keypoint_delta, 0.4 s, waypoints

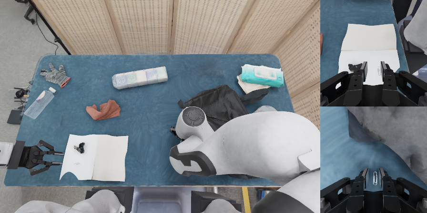R 98 834 164, 1 100 0, 93 -1 -37, 21. L -431 735 57, 71 71 -1, -2 0 -100, 26. Camera 853, -1 93 36, 100 1 0

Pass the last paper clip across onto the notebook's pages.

R502499498520501492481501508 L500500500500500495500500504
